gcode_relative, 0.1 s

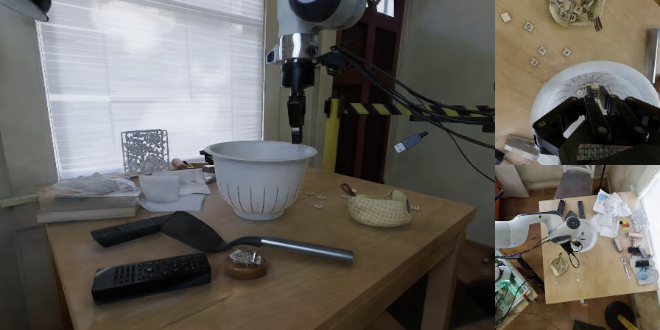R 561 -225 186, -4 1 -100, 2 100 1, 17. Camera 503 455 275, 24 -94 -23, -97 -25 1

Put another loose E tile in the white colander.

G91 G1 X6.2 Y3.1 Z-11.7 A-0.1 B-0.4 C-0.6 S0.4
